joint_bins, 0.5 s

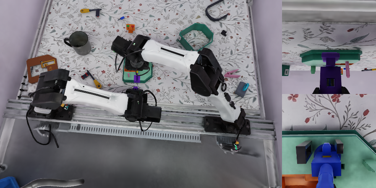R joints 64 135 116 -64 12 61, 244 24 48, 25 1 -97, 4 -100 0, 8. L joints -91 119 87 -61 -44 85, 108 20 80, 71 2 -71, -3 100 0, 24. Camera -154 -21 854, 31 2 -95, 8 -100 1

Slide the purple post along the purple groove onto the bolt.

128 128 128 128 128 128 0 139 129 122 143 127 143 0
